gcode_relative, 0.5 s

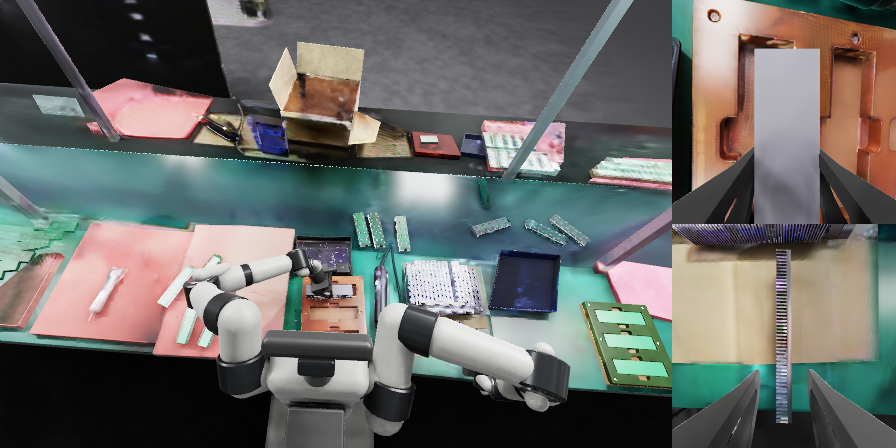R 139 -470 76, 51 -1 -86, -2 -100 0, 38. L 345 -10 56, -17 -43 -89, -97 -9 23, 44. Camera -154 -23 1235, 56 0 -83, 4 -100 3

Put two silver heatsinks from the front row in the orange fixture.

T1 G91 G1 X0.0 Y0.0 Z0.0 A0.0 B0.0 C0.0 S37.0
T2 G91 G1 X0.6 Y-0.1 Z-0.3 A0.0 B0.0 C0.0 S32.8
